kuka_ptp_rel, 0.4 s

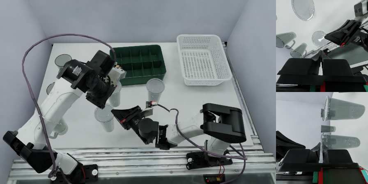R joints 75 95 36 55 43 88, 204 101 182, 85 53 -7, -1 -11 -99, 6. L joints -41 84 101 -89 -1 0, 193 141 265, 24 -19 -95, -65 -76 -1, 1. Camera -181 50 928, 53 -7 -84, -12 -99 1

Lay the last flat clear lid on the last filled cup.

R: PTP_REL {A1 -0.13, A2 -0.06, A3 -0.26, A4 0.14, A5 -0.52, A6 0.00}
R: GRIP(2.4)
L: GRIP(1.7)
